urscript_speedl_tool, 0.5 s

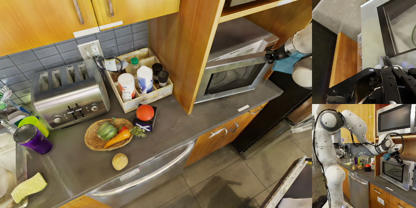R 542 517 631, 12 83 55, -96 -4 27, 0. Camera 769, 0 81 59, 100 0 0

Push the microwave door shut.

speedl(in_tool([-0.052, 0.034, 0.039, 0.00, -0.01, 0.03]), a=5)
rq_move(255)
